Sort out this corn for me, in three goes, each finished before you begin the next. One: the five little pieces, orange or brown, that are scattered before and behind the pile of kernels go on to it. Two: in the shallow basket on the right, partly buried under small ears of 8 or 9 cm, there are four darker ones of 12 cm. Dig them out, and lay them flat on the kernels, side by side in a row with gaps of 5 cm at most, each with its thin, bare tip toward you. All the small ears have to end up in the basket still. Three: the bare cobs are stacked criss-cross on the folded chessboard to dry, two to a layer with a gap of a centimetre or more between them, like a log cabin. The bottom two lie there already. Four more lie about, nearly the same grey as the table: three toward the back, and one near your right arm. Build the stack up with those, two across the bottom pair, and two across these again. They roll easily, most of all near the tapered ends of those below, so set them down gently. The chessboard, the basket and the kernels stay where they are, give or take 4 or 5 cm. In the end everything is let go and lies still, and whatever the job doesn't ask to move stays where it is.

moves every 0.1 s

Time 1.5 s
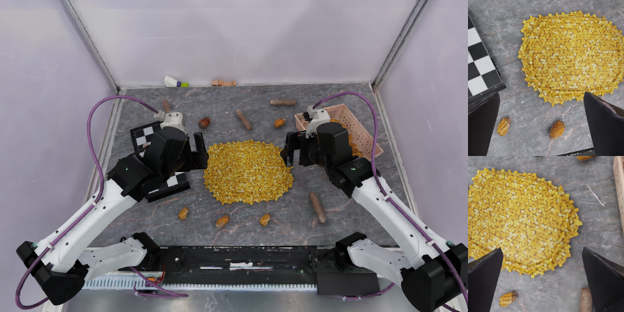C560 R540686365464555575593520530084 L466675355521561576597479491084

R497506494496503501470 L497509496498501502467
R493513488491505502470 L495518493496503504467
R488521480485509504479 L491530488493505506476
R486528475481513505500 L489536484491507508500
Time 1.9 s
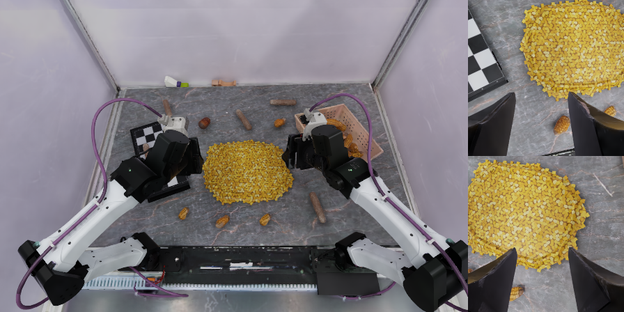C560 R538688362464559573593522528055 L466679354520565574598481490051

R487531473479517505500 L486537482490507508500
R489531472479519505500 L485537483490508508500
R490532472479521504500 L485538483490508508500
R491532472479523504500 L486539483490509508500
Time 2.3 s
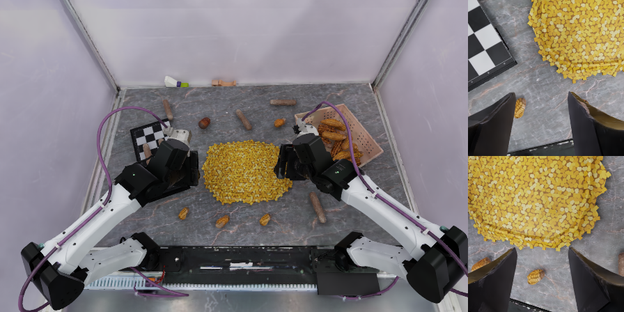C560 R532698353471572562595530509055 L461693348519575563598489484051

R491532472479524503500 L487539482491509508500
R491532472480524502500 L487538482491510508500
R491530473481525501500 L487537483491510507500
R491529473482526500500 L487536485491510506500
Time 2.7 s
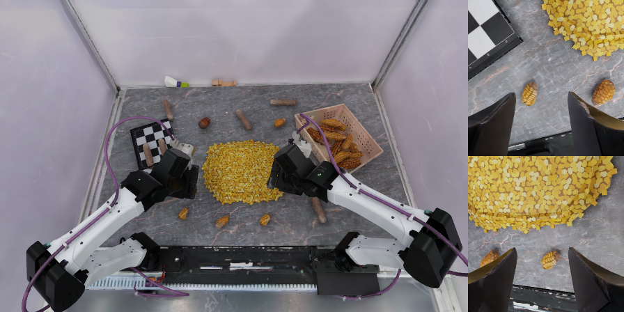C560 R527708344480584550594531486055 L457706341517584552597495476051

R491528473483526500500 L488536486491510505500
R491525474484527499500 L489537487492510505500
R490523475486527499500 L491536488492510504500
R490521478487526498500 L492534490493510504500
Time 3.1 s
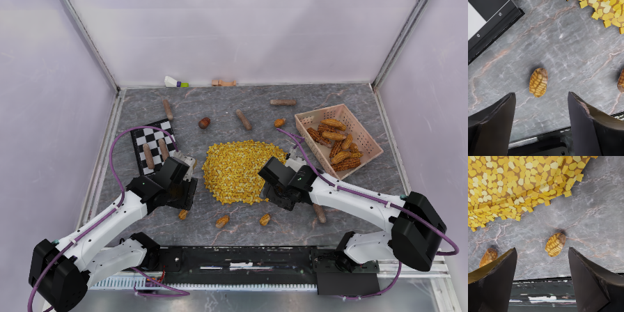C560 R523718335491592538589525462055 L453718335515590541595498468051

R493514485491522498500 L495524495495508502500
R495511487493520498500 L497517498497507501500
R496508489494517498500 L499511501499505500500
R496508488494515498500 L499511500499504500500
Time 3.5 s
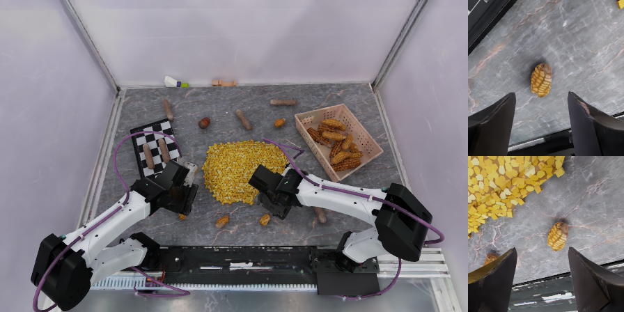C560 R520723330497595531582520447055 L452724333515592535593499463051

R497508489495513497500 L498511500499503500500
R498505491496510497500 L498508501
R498503491496509498500 L499505502
R499503492496508498500 L500502503
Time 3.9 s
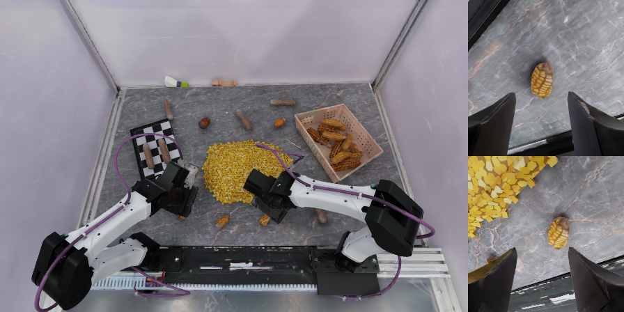C560 R519725329500596528578518440055 L451726332515593534592499461051

R499504491496507497500 L500502503
R499504490496507497500 L499502502
R499504490496507497500 L499502502
R500502492496505497500 L499501502
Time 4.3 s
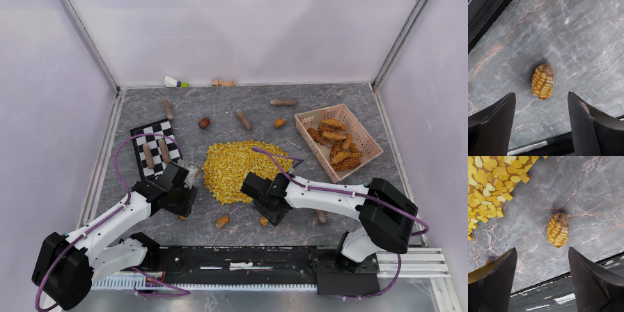C560 R518727327502597525574515435055 L451726333516593534592499461051

R502500494497504497500
R503499496498503497500
R503498496498502498500
R504498496498501498500
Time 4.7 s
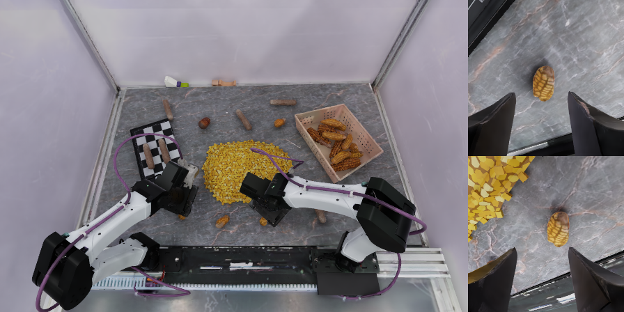C560 R517727327503597525573515433055 L451726333516593534592499461051

R503498495498501497500
R503498496
R502499497
R503501498
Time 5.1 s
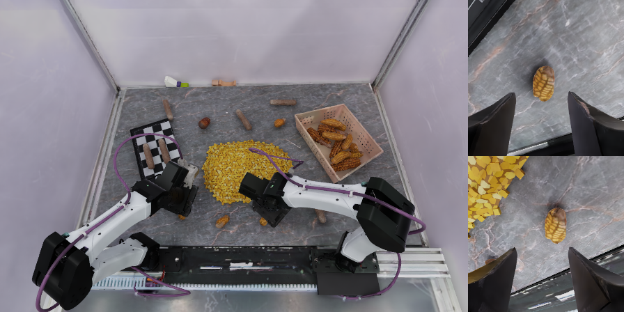C560 R518726326505597523573513432055 L451726333516593534592499461051

R503502499
hold
hold
hold
L500505498498504502500
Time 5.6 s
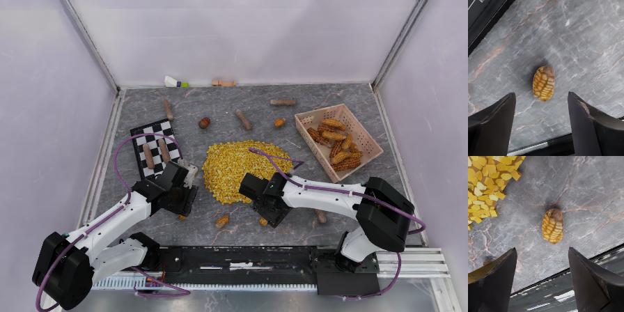C560 R518727325506597523572512432055 L451726333516593534592499461051

L499511497496507503500
L499515496495510504500
L499517496494512504500
L500516497495510503500
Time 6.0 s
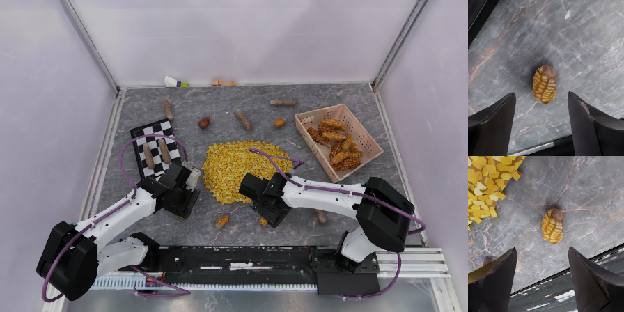C560 R518727325506597523572512432055 L450731332514595527589500454051

L500514498496507503500
L500512499497505502500
L500509499498503501500
L501508499498502501500
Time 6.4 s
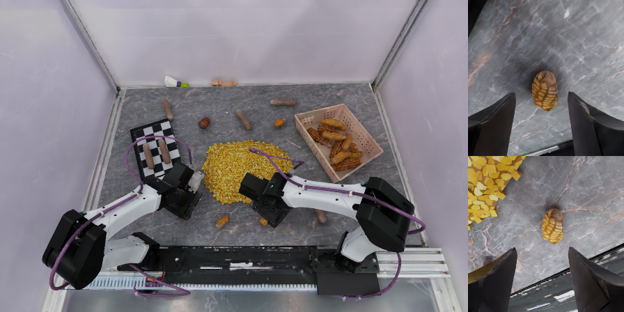C560 R518727325506597523572512432055 L450734332513597523586501450051

L500507499
L500507499498501501500
L499507498
L499507498497501501500
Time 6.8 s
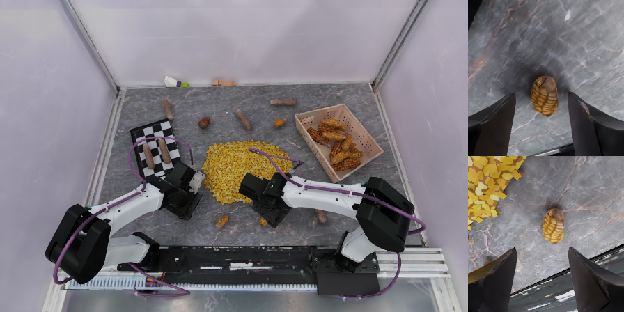C560 R518727325505597523572512432055 L450736332512597521586501449051

L499507497497500501500
L499506498
L500506497
L499506498
